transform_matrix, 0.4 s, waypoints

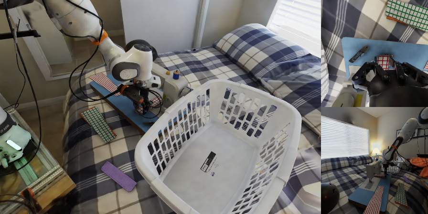R 510 -235 92, -7 4 -100, -3 100 4, 47. Camera 91 -713 732, 55 45 -70, 65 -76 2
matrix: -0.997 -0.028 -0.071 0.510 -0.031 0.999 0.041 -0.235 0.070 0.043 -0.997 0.092; gripper: 0.047

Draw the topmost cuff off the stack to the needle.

matrix: -0.997 -0.031 -0.069 0.510 -0.034 0.999 0.041 -0.234 0.068 0.043 -0.997 0.119; gripper: 0.036
